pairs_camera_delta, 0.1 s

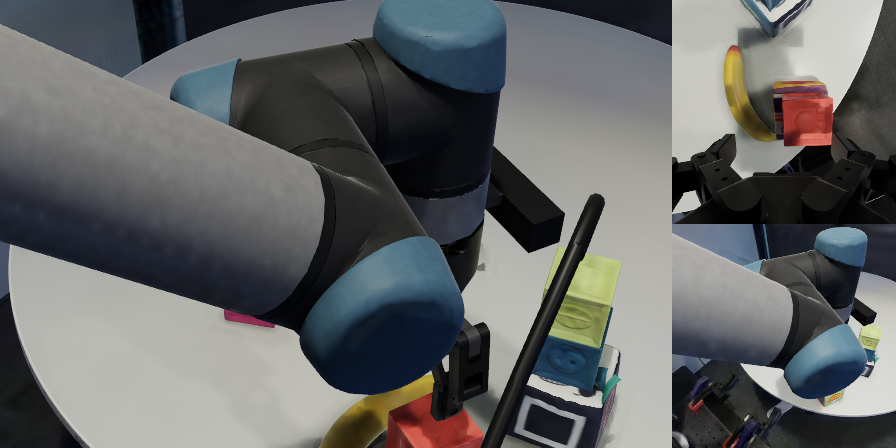R 59 108 758, -1 76 65, 45 58 -67, 85. Camera 750, 0 -76 -65

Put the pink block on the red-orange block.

position x=-46 y=-51 z=+58 rotation rx=+0.0 ry=+9.7 rz=+7.7 grip=+1
